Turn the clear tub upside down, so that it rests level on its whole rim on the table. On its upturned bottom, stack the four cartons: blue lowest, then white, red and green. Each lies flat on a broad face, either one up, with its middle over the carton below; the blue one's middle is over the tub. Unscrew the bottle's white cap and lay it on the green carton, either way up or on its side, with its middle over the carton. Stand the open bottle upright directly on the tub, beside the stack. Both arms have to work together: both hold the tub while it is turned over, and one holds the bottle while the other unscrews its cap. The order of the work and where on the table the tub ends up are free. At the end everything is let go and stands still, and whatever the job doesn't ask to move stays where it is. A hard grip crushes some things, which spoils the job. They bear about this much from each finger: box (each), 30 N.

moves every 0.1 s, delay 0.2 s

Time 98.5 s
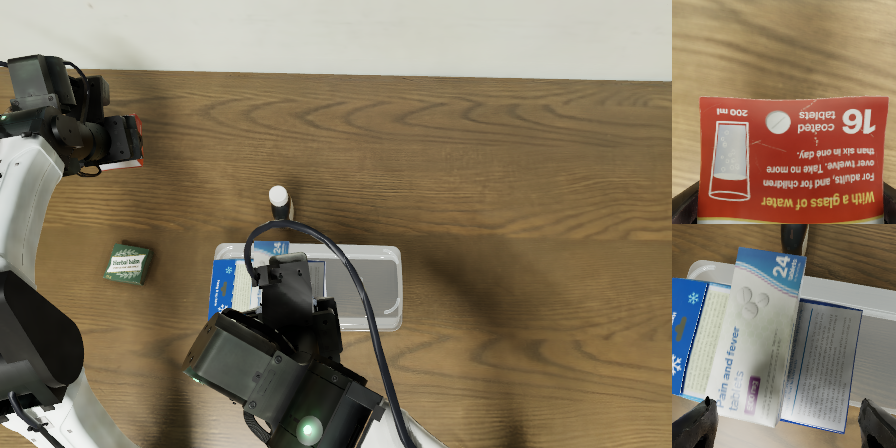C570 R486644273485581556598504520066 L412664345491587549598500519063

R511494499506489502500 L528476483
R511496498506489502500 L527475483501500500500
R511498498506488503500 L527479478
R516499497507486503500 L533480474498500499500
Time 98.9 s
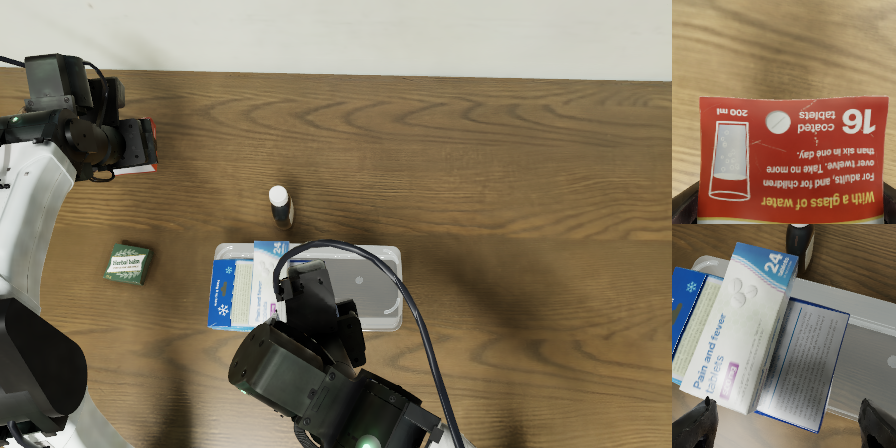C570 R491644272476577559595505532066 L421658341492587548599500517063

R510495498506489502500 L526482481
R509496497506488502500 L526481480
R509498497506487503500 L527483476499499500500
R514499496507485503500 L533482471
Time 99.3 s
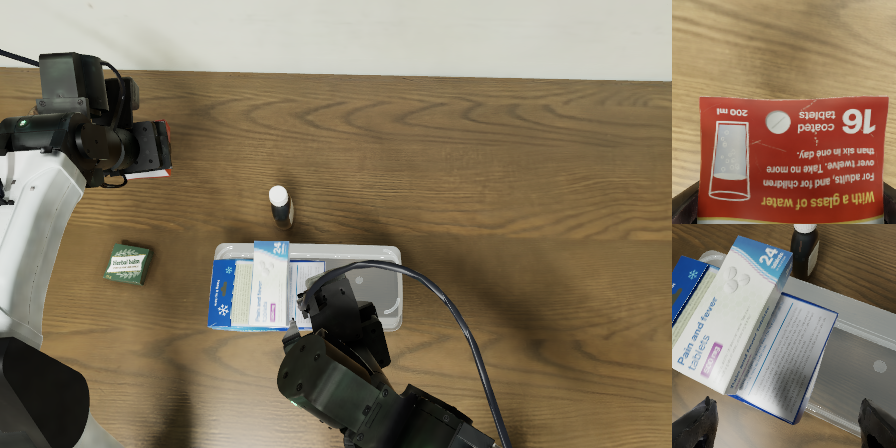C570 R496644270468573561591506541066 L429653336493588548599500515063

R508497497505488503500 L525484479
R507497496505487502500 L523484478500499500500
R508498496506486503500 L524486474499499501500
R512498495507484504500 L531485469499500501500
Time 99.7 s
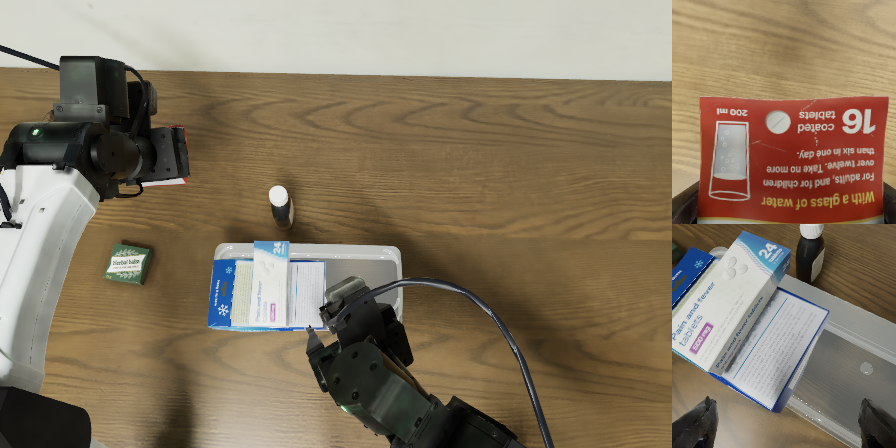C570 R500644269459568561586505551066 L438647330494588548599499513063

R507497495506487503500 L524487477
R505497494506486503500 L522487476500499500500
R507498494506485503500 L522491472
R511498494507483504500 L529490467498500500500
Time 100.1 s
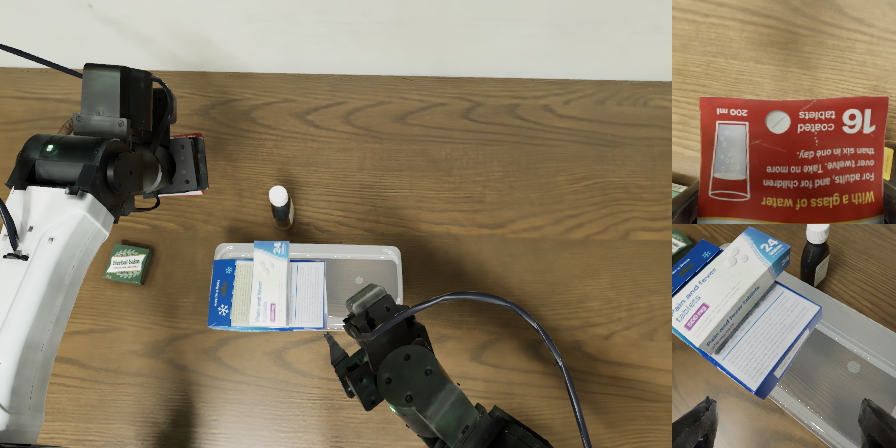C570 R506645268450562560579504561066 L448641323495587548599500511063

R504496494506486504500 L522490475
R503496492506484504500 L520491474
R505497492507483504500 L521495470499499501500
R510497492508482505500 L527495464
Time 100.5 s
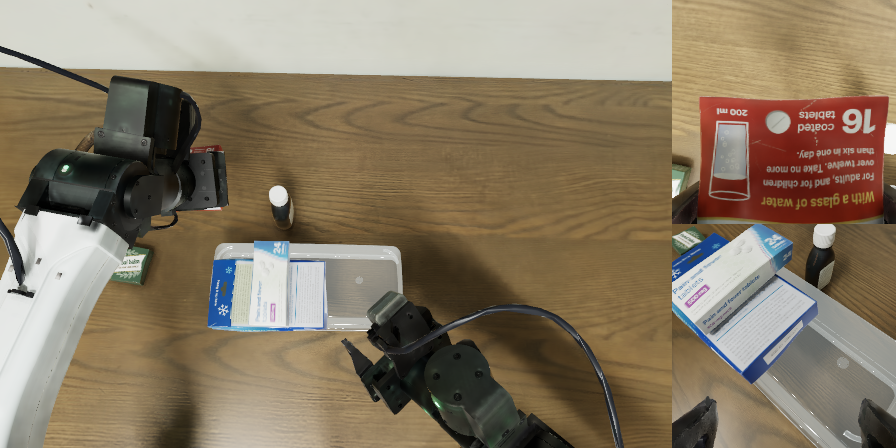C570 R511645267442558558572502569066 L456638316497588548600499508063

R503495492507485504500 L518495473
R502495490507483504500 L516497472500499501500
R505495491508482505500 L517502468500499501500
R510496491509481505500 L524504462499501501500
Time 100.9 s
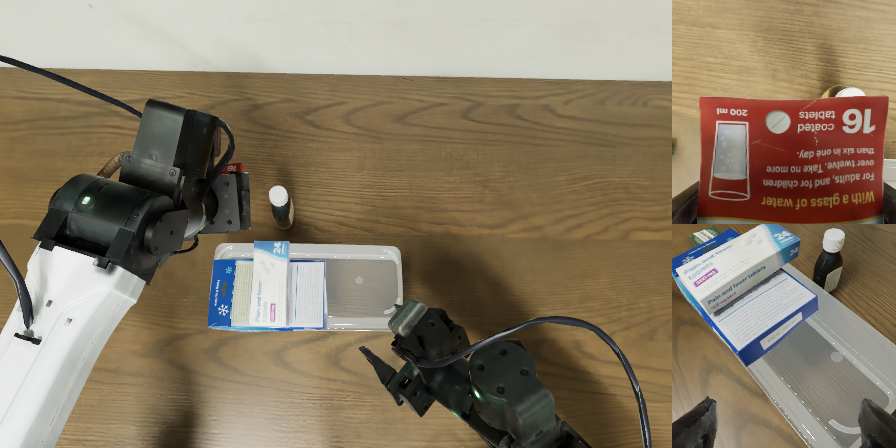C570 R516646266436554555565500576066 L464635308498588548600499506063

R509495488510478506500 L523506460500501501500
R509495486510476506500 L520510461501500501500
R507496484510477506500 L516512465501500501500
R506495484510476506500 L512515473
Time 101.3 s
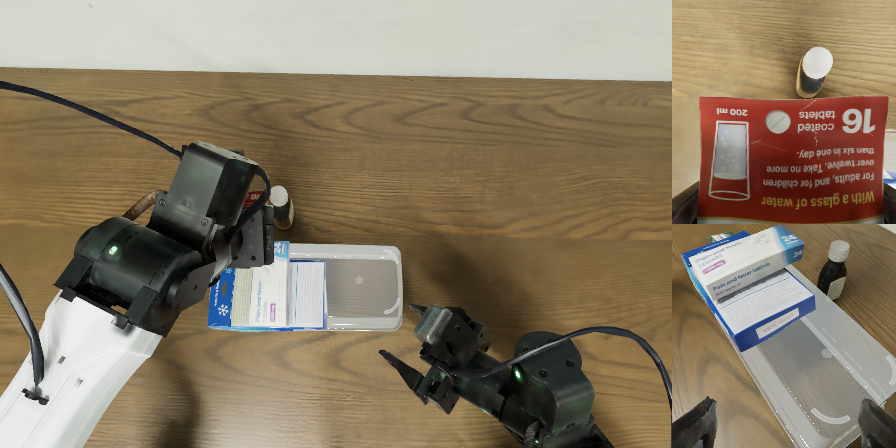C570 R521646266428548551557497582066 L472635298500588548600499502063

R505495484510477506500 L507517479501498501500
R504492488511479506500 L504518482501498501500
R502486492513482506500 L502515485
R502482496514484506500 L500513489
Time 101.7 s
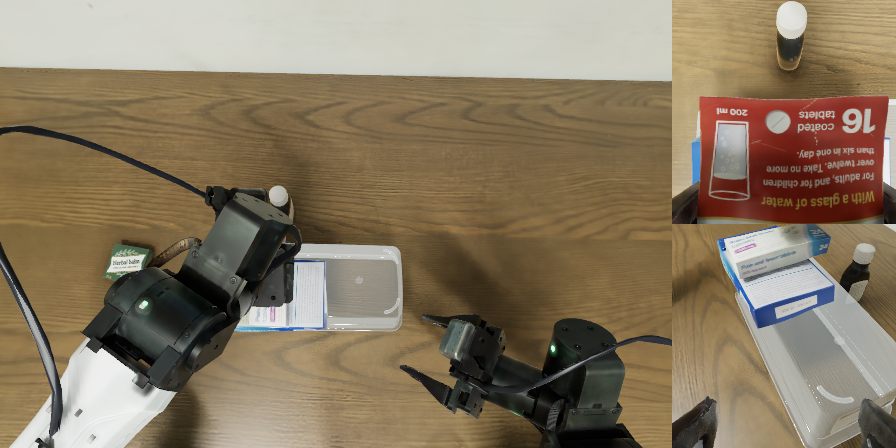C570 R527649262419543539541496591066 L479640288502587549600499498063

R503479499514487506500 L498512492501498501500
R503482500513488506500 L498512493
R504483501513489505500 L498512493
R503483503513491505500 L498509494
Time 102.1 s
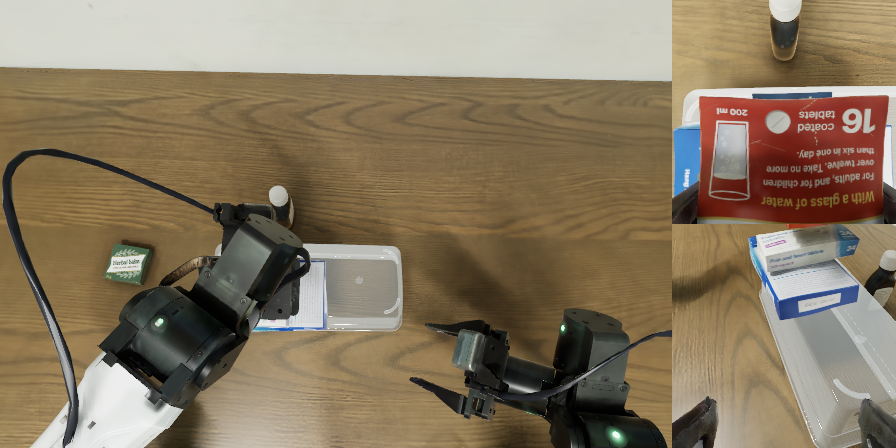C570 R529650259413540530531495595066 L480644285502587549600499498063

R504483505514492505500 L497509494
R504484504513492505500 L497510495
R503485506512494504500 L497508495
R501485508513496503500 L496506495
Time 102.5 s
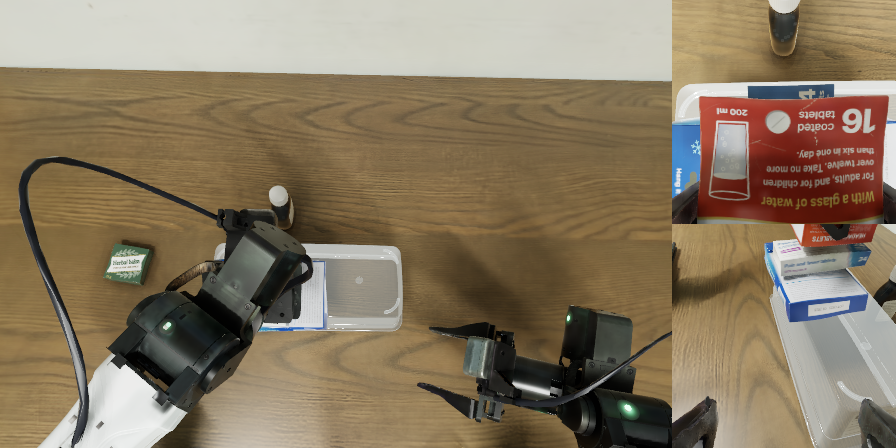C570 R531649257410536525524492597066 L480646285502587549600499498063

R500486507509498503500 L497503496
R500487506506499503500 L497503496
R500487506504499504500 L497503496
R500487507504500504500 L497503496
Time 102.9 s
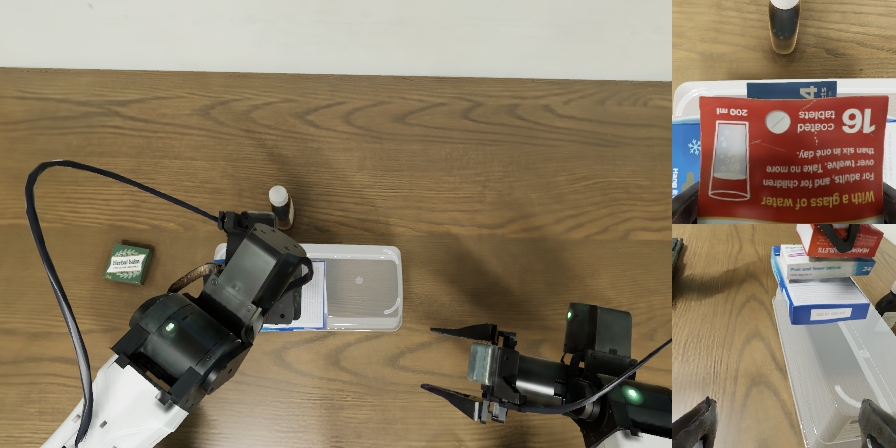C570 R531649258409535524520486597066 L480647285502587549600499499063

R500490505503500503500 L497502497
R500494502 L498501498
R500497502
hold
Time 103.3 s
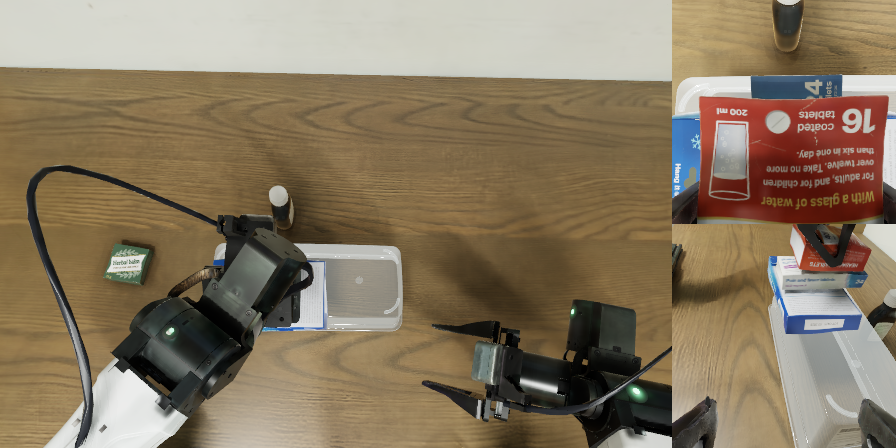C570 R531646259408532524519483597066 L479648284501587550600500499063

hold
hold
hold
L500500500500501500532
L500500500500501500532
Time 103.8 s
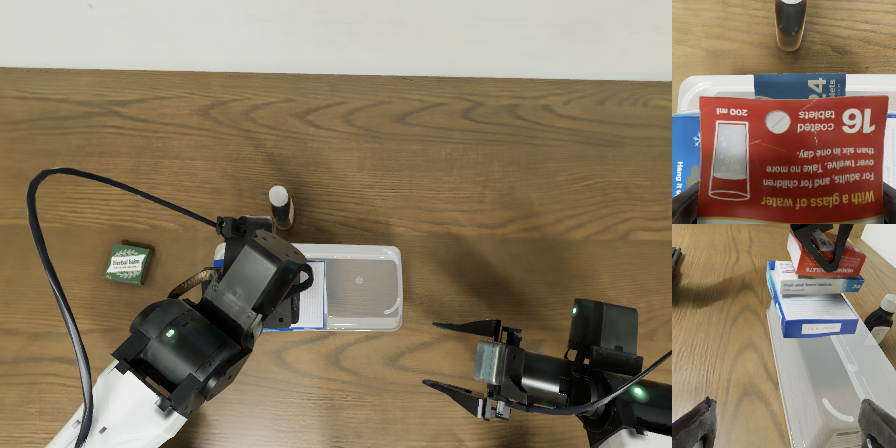C570 R531645259408531524520482596066 L479648284500587550600500500063

L500500500500501500517
hold
L500497498
L500493495
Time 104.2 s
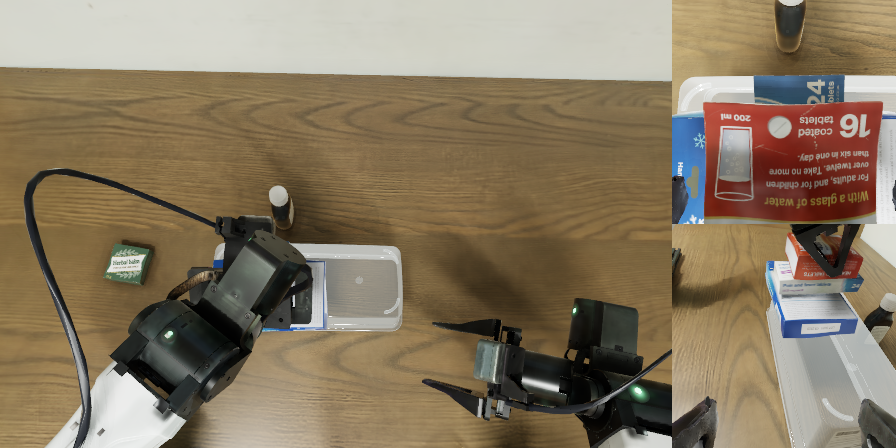C570 R531645259408531525520483596066 L479648284500586550600500500094

L500483490
L500474487
L497459490
L493450493503500498500
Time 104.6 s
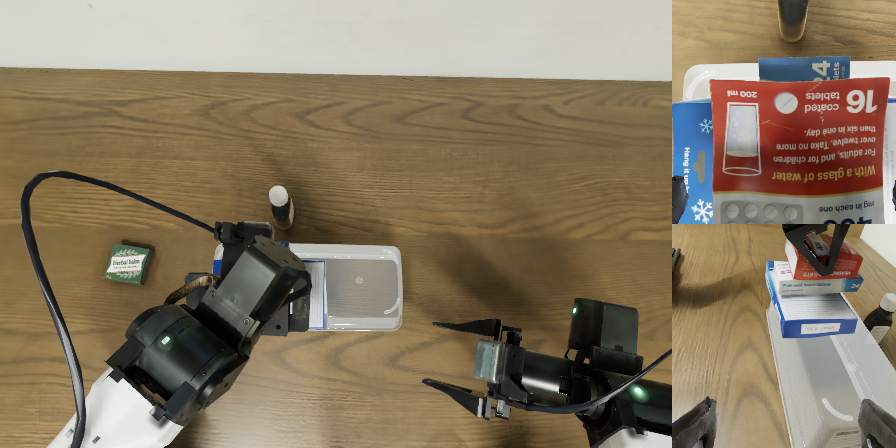C570 R531645259408531525520483596066 L478647280499588548600502498094

L484447497504500498500
L477448502504501498500
L469460508503502498500
L465471511501504499500
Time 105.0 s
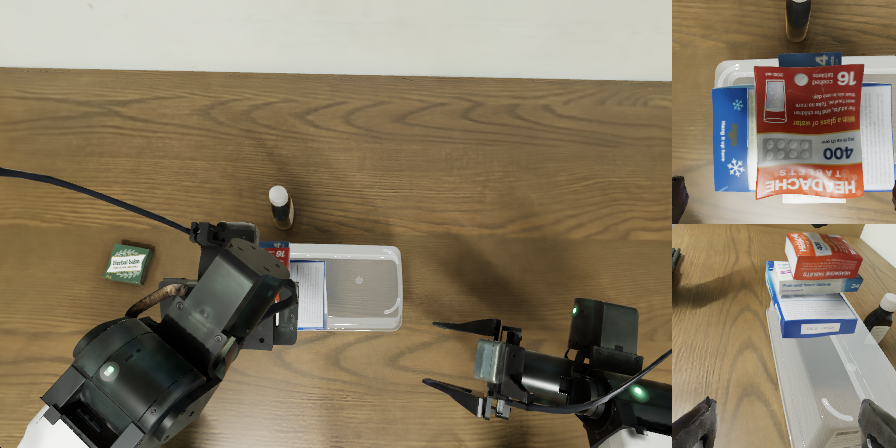C570 R531645259408531525520483596066 L475634277499587549600502498094

L473483508500506500500
L475494508499508500500
L472502509500508499500
L474504509500508499500
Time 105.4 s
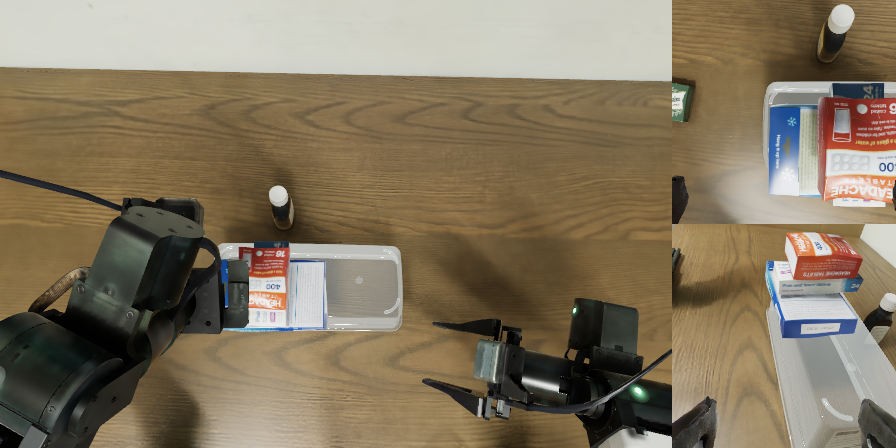C570 R531645259408531525520483596066 L463626280498587550600502500094

L476516506498509499500
L477524507498509499500
L475528506498508499500
L476530506498508499500
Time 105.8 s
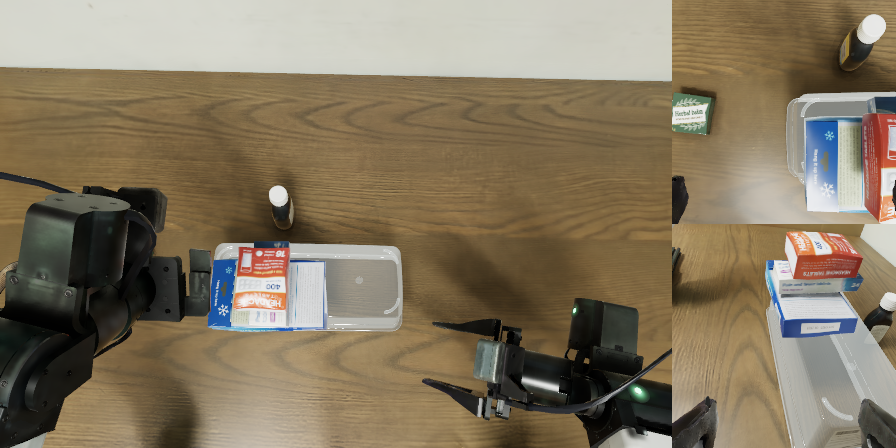C570 R531645259408531525520483596066 L452628284499586552600502499094

L477530506499509499500
L478531506499509499500
L478532506498508498500
L478533506498508498500
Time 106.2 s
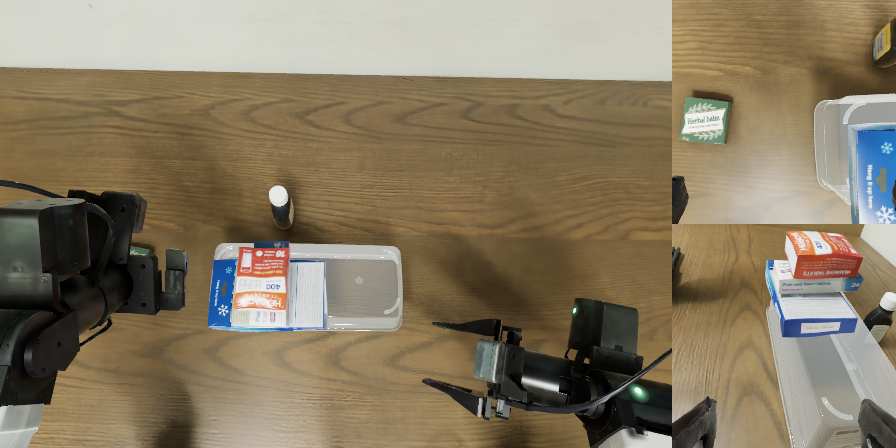C570 R531645259408531525520483596066 L443637287500586551600502497094

L477535507498508498500
L478538507497508498500
L478538507497507497500
L478538507497507497500
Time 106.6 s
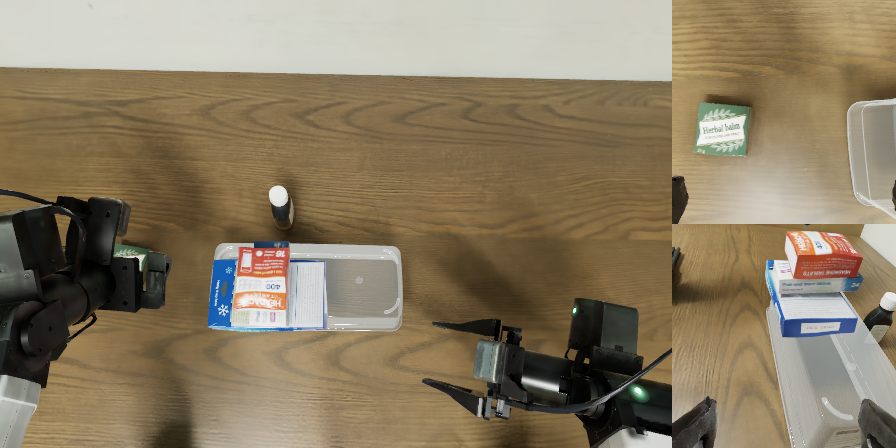C570 R531645259408531525520483596066 L433648290501585552600503493094

L478538507498507497500
L479537506498507497500
L482534505498507497500
L488526503498506497500
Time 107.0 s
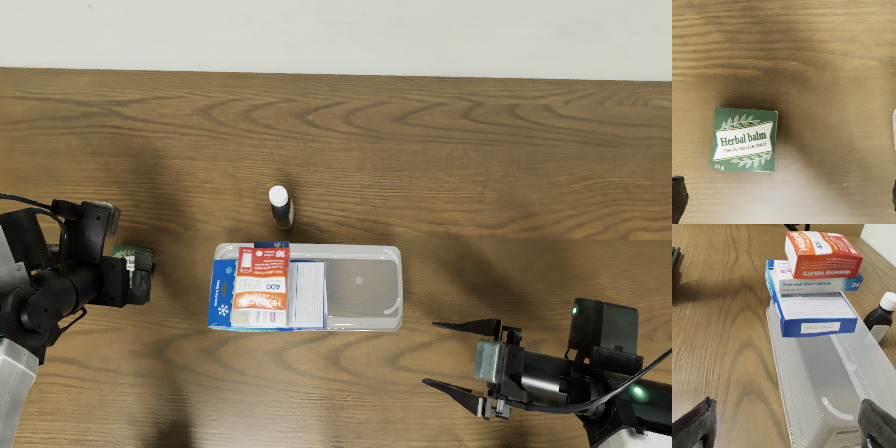C570 R531645259408531525520483596066 L423659293502586551600504491094

L491521502498505496500
L491519503499504496500
L491519503499504496500
L493518502499504496500
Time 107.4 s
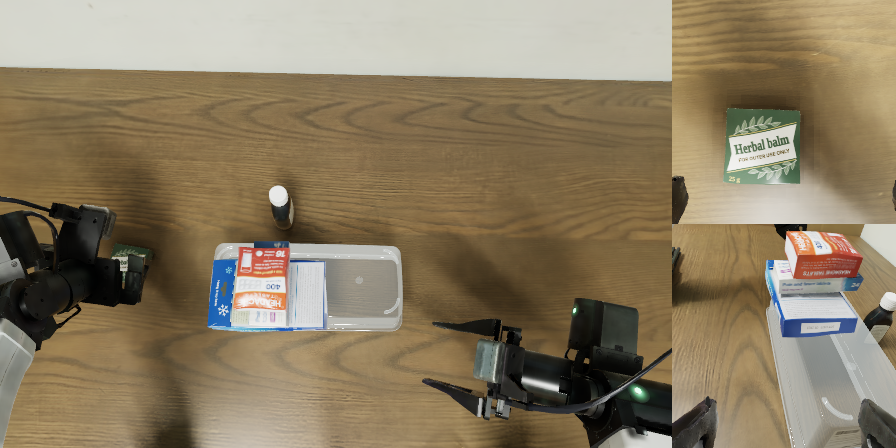C570 R531645259408531525520483596066 L419665294503586550599504488094

L495516501499503496500
L497513500499503496500
L497512500499502496500
L497513500499502497500
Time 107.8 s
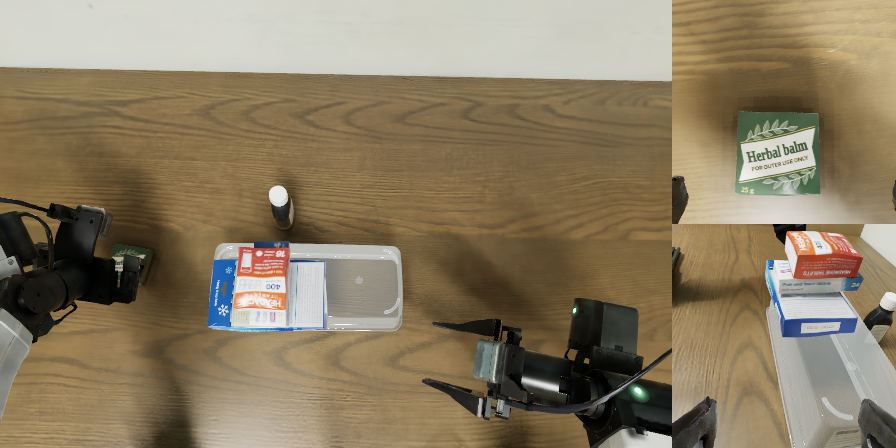C570 R531645259408531525520483596066 L415669295504586550599503486094

L496514501499502496500
L497514500499502496500
L498511499499502496500
L500508499499502496500
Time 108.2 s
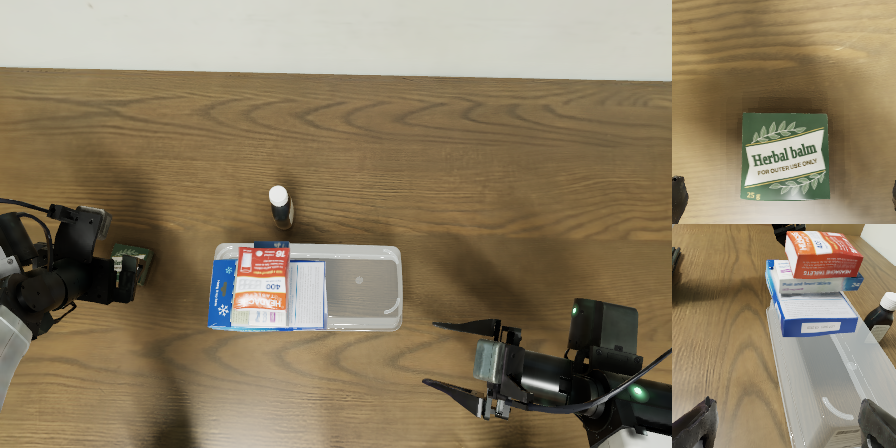C570 R531645259408531525520483596066 L414671296504586550599504486094

L501507499499502496500
L501507499499501496500
L501507499499501496500
L501507499499501496500
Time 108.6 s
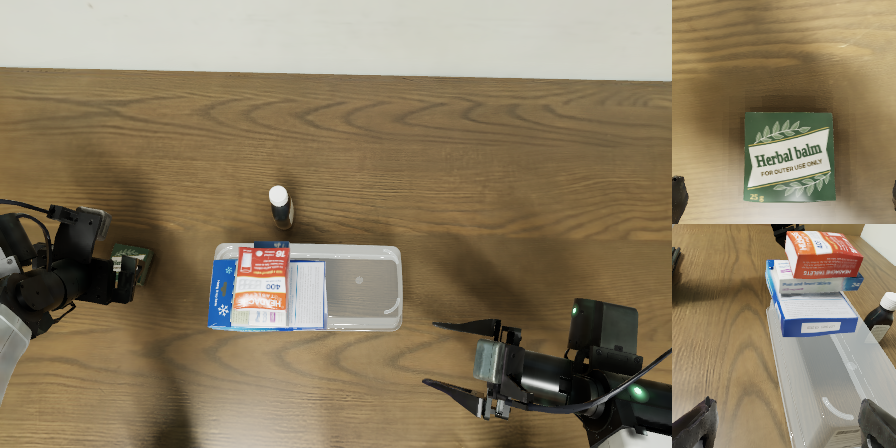C570 R531645259408531525520483596066 L413672296504586550599504485094

L501505500500501497500
L501502500
hold
hold
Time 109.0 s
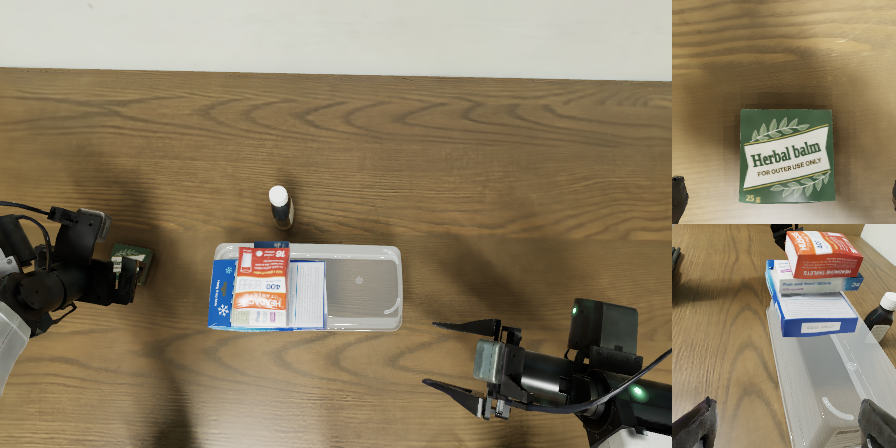C570 R531645259408531525520483596066 L413673296507587549599501485094

hold
hold
L500505501
L500508503
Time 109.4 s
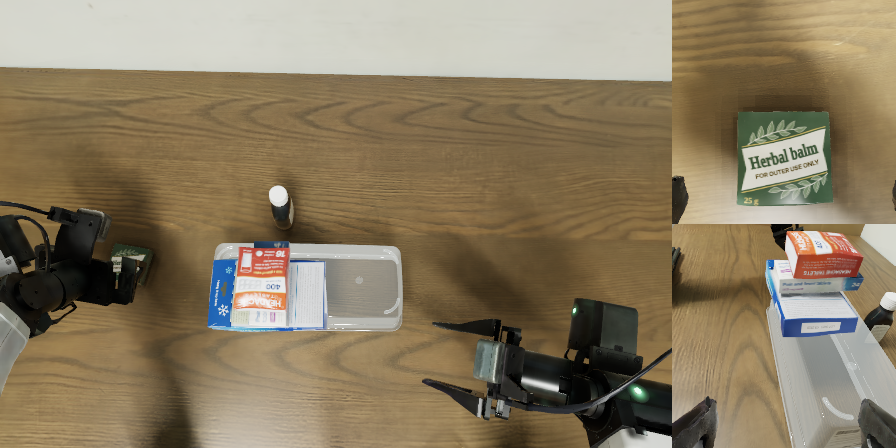C570 R531645259408531525520483596066 L413673296508586550599500484094

L500516505
L501521507
L503525505
L504524503
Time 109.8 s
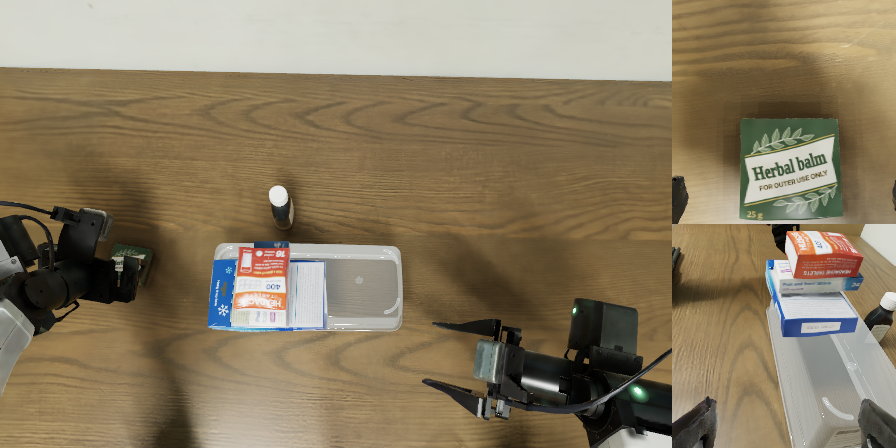C570 R531645259408531525520483596066 L413676297507586551599501484094

L503521501
L504518501
L504514500
L504510500
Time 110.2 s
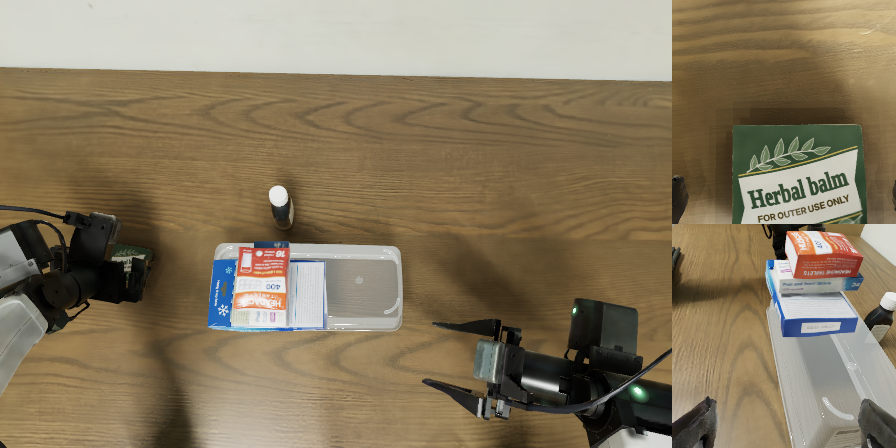C570 R531645259408531525520483596066 L412684298507586551599501484094

L504505501499498499495
L503502501499498499495
L503501501499498500491
L504501501499499500491
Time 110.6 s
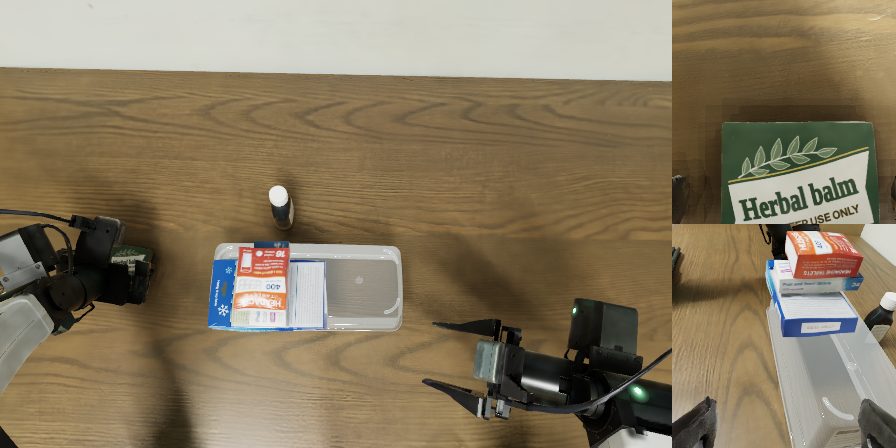C570 R531645259408531525520483596066 L412687298508586550599501484091

L503501501499499500491
L503501501499499500491
L503501501499499500491
L501501501499499500491
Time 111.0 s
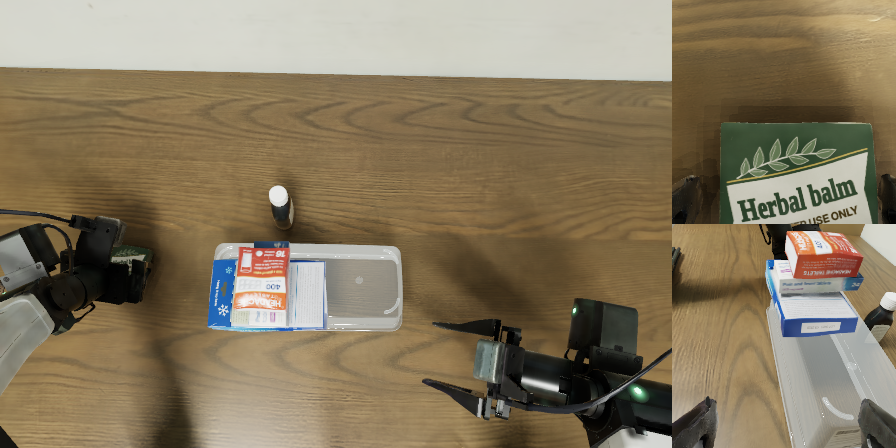C570 R531645259408531525520483596066 L412687298508586550599500485080

L500501500499499500491
L499500500500500501491
L500499501500500501491
L500499501500500500491
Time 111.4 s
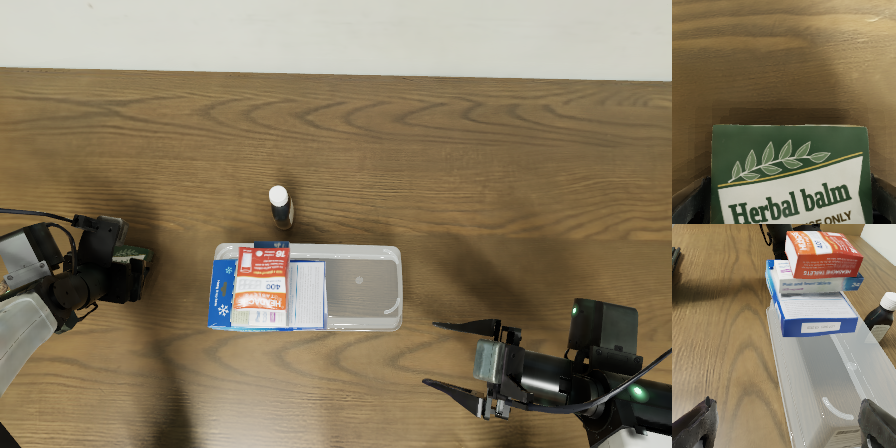C570 R531645259408531525520483596066 L413688298507586550599500486065

L501499500500500500491
L500499501500501500491
L500499500500500500491
L500499500500500500495
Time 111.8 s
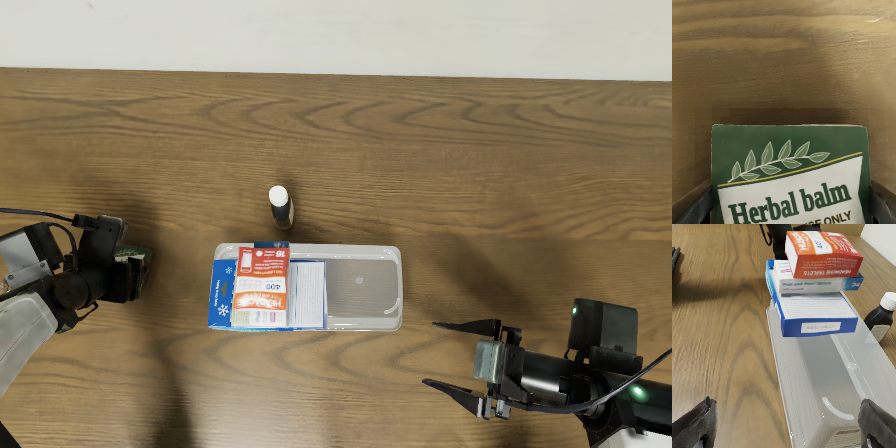C570 R531645259408531525520483596066 L413688299507586550599500486057

L500499500500500500495
L499494499500500500495
L499488498500500500505
L498475497
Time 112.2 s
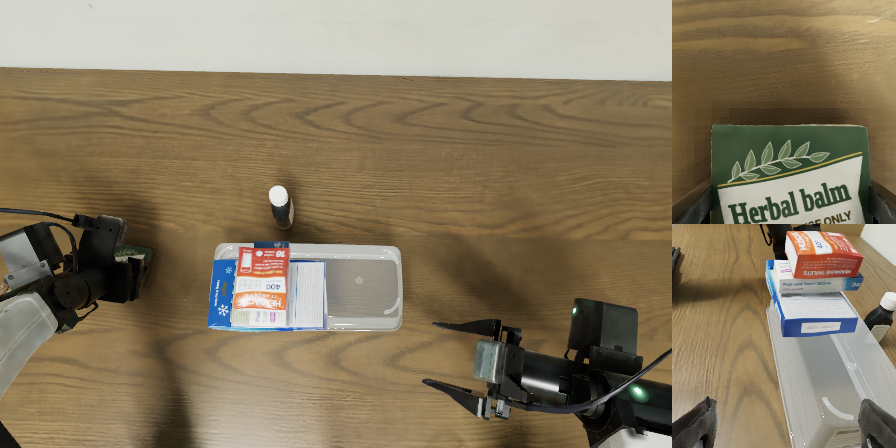C570 R531645259408531525520483596066 L413688299507586550599500486057

L497463496
L494460500505500502500
L491459508508501504500
L492469509507501504500
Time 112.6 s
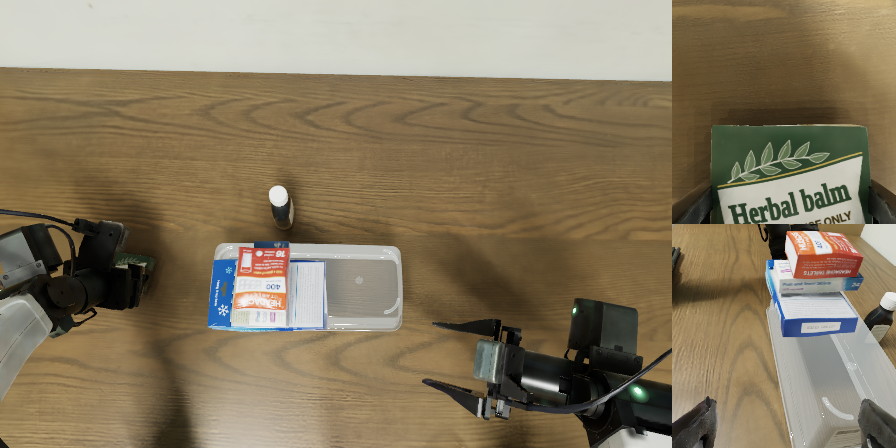C570 R531645259408531525520483596066 L415686294510590543599496486057

L492478508506501503500
L492482507506501503500
L493483507506501503500
L493483507506501503500
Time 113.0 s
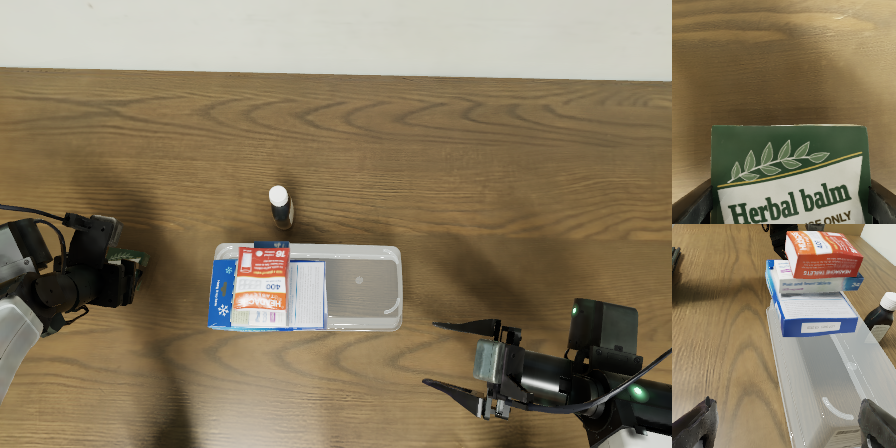C570 R531645259408531525520483596066 L415680294509589545599497486057

L493483507506500503500
L493485507505500502500
L495490505503500501500
L498496502
hold
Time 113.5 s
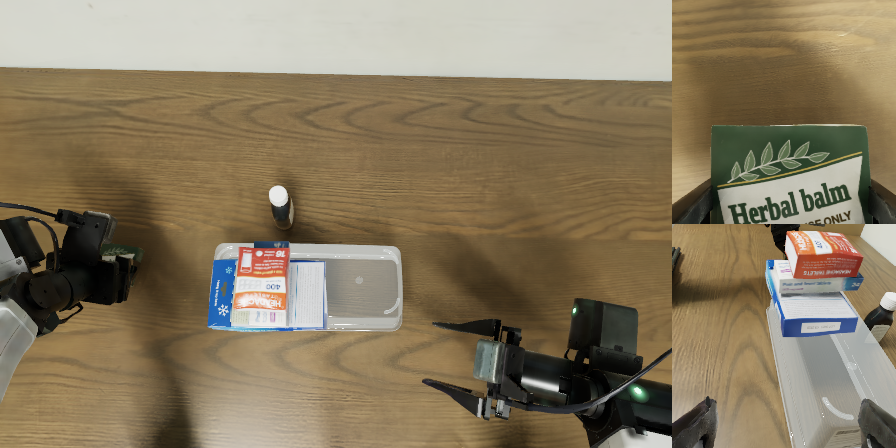C570 R531645259408531525520483596066 L414677296507587548599500485057

hold
hold
hold
hold
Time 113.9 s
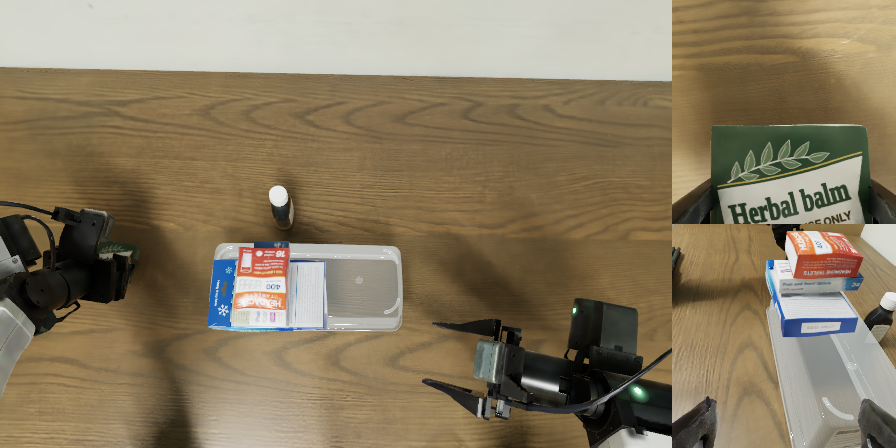C570 R531645259408531525520483596066 L413676297507587549599500485057

L504496499
L507492498
L514482498
L520475499501498500500
L529465500
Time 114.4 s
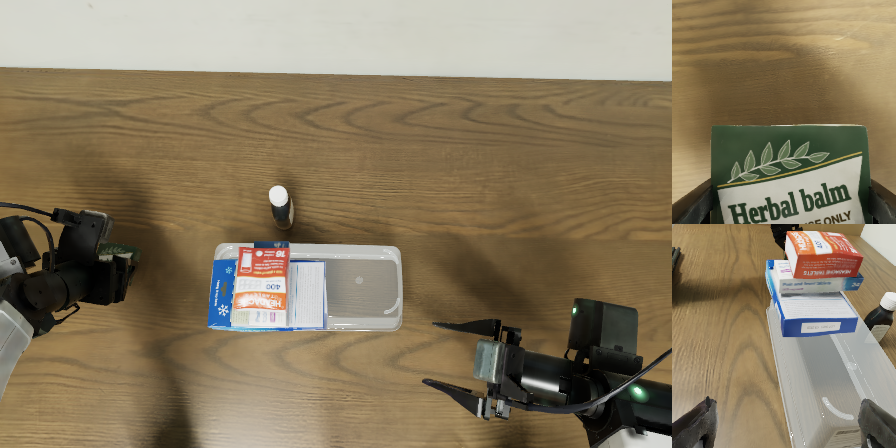C570 R531645259408531525520483596066 L414675295508587549599500485057

L533458500501496501500
L535453499501495501500
L535451498501493501500
L535452498501492501500
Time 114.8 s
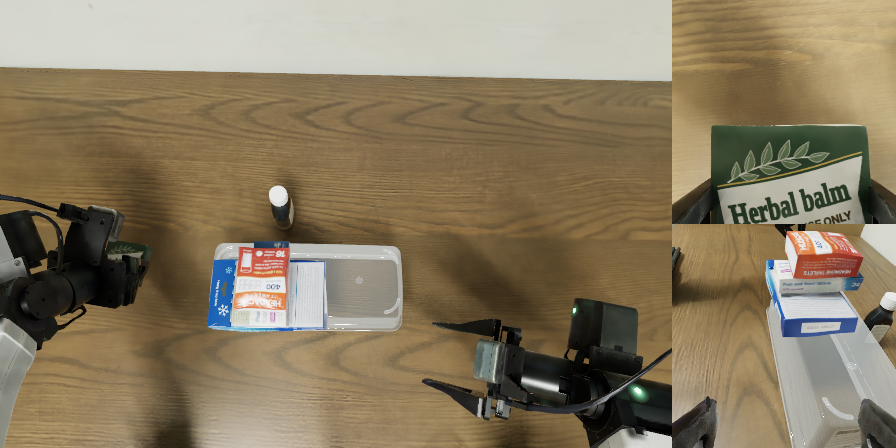C570 R531645259408531525520483596066 L424662293509587549599499483057

L535452498500491501500
L534453498500491501500
L534453498501491502500
L535455498501490502500
